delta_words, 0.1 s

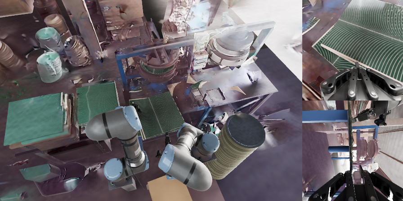R 118 1258 473, -6 0 100, 0 -100 0, 28. L -126 1258 617, 29 91 28, 69 0 -72, 1. Camera 1261, 0 85 53, 100 0 0

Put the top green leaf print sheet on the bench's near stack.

R down 12 away 8 close 1 L close 1
